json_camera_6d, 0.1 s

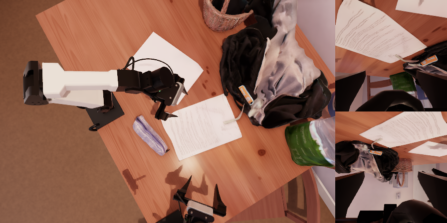R 122 248 714, 29 -73 62, -95 -31 7, 88. L 46 -27 774, 66 34 67, 41 -91 5, 88. Camera 913, 0 -13 -99
{"right": {"position": [0.122, 0.248, 0.714], "rotation": [-0.141, 0.611, 0.779, -0.947, -0.313, 0.074], "gripper": 0.088}, "left": {"position": [0.046, -0.027, 0.774], "rotation": [-0.630, -0.242, 0.738, 0.413, -0.909, 0.055], "gripper": 0.088}}

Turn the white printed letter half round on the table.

{"right": {"position": [0.104, 0.234, 0.720], "rotation": [-0.084, 0.659, 0.748, -0.970, -0.227, 0.091], "gripper": 0.088}, "left": {"position": [0.056, -0.018, 0.784], "rotation": [-0.642, -0.348, 0.683, 0.492, -0.870, 0.020], "gripper": 0.088}}
